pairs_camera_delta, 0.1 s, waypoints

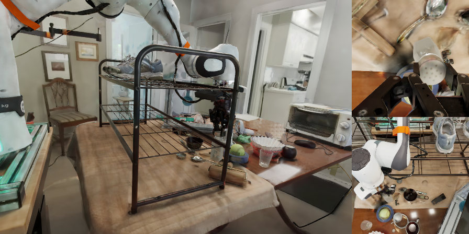R 184 65 793, -4 97 22, -45 -22 87, 40. Camera 358, 7 -97 -23

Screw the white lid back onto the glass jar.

position x=-2 y=+12 z=+4 rotation rx=+0.3 ry=+0.0 rz=-0.1 grip=-40
